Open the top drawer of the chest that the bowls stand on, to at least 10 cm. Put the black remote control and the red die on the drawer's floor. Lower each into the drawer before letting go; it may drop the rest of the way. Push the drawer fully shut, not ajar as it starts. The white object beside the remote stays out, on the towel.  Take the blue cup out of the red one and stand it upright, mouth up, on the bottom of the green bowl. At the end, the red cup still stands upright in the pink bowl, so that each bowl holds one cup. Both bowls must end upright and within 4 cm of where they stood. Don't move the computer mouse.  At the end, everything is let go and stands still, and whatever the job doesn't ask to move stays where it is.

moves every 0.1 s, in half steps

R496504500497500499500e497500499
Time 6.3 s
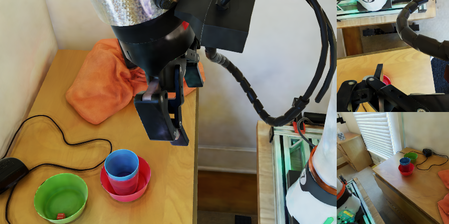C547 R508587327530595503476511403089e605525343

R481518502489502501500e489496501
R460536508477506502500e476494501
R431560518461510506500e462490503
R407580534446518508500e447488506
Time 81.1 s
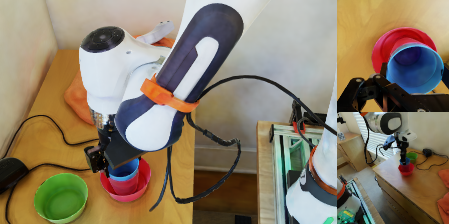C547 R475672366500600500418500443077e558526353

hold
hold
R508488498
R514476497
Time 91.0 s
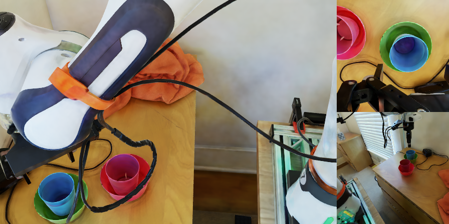C547 R441658353500600500417500444089e544532352

R494500501
R496500502
hold
hold
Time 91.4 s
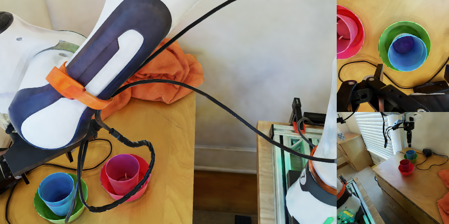C547 R440658353500600500418500443089e543532352

hold
hold
hold
hold
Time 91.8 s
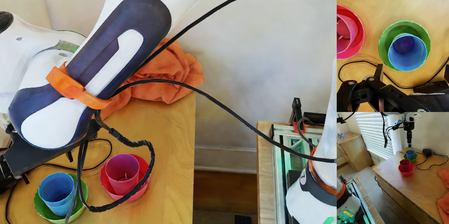C547 R440658353500600500418500443089e543532352

hold
hold
hold
hold
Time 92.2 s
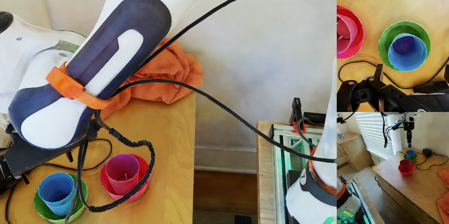C547 R440658353500600500418500443089e543532352

hold
hold
hold
hold
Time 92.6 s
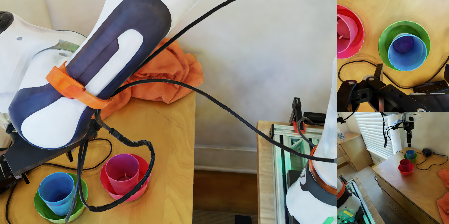C547 R440658353500600500418500443089e543532352

done
